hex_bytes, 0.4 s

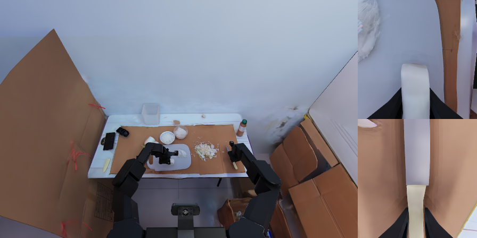R 379 1166 627, -1 100 0, 98 1 17, 18. L -79 1137 608, 36 93 2, 1 1 -100, 26. Camera 1183, -1 75 66, 100 1 0

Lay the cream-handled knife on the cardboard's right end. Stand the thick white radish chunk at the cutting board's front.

7FF7FA800800800800EED8067EB7ED800800800DB2
